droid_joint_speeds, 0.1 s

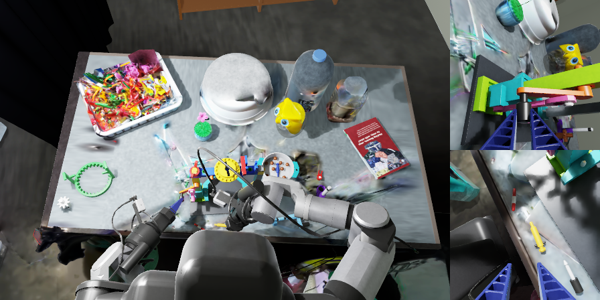R joints -67 -50 78 -106 -75 53 -84, 304 -33 135, -1 42 -91, 90 -39 -19, 28. L joints 11 35 -27 -101 -13 -4 -10, 365 141 129, 83 -45 -32, 6 -50 87, 16. Camera 39 -12 1326, 40 0 -91, 5 -100 2

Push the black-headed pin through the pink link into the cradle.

[0.15, -0.13, 0.08, 0.37, -0.34, -0.16, -1.24, 0.72, 0.00, 0.00, 0.00, 0.00, 0.00, 0.00, 0.00, 0.93]
